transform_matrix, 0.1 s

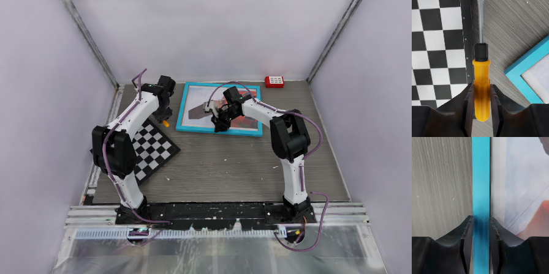R 397 -17 41, 2 68 -73, 99 -11 -7, 20. L 395 232 130, 37 34 -87, 68 -73 0, 18. Camera -116 16 856, 50 2 -87, 0 -100 -2
right matrix: 0.123 0.992 0.023 0.397 0.723 -0.105 0.683 -0.017 0.680 -0.067 -0.730 0.041; gripper: 0.020
left matrix: 0.636 0.680 0.365 0.395 0.588 -0.733 0.342 0.232 0.500 -0.003 -0.866 0.130; gripper: 0.018

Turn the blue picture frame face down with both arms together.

right matrix: 0.119 0.992 0.029 0.400 0.703 -0.105 0.704 -0.014 0.701 -0.063 -0.710 0.050; gripper: 0.000
left matrix: 0.635 0.680 0.365 0.395 0.587 -0.733 0.344 0.233 0.502 -0.004 -0.865 0.130; gripper: 0.000
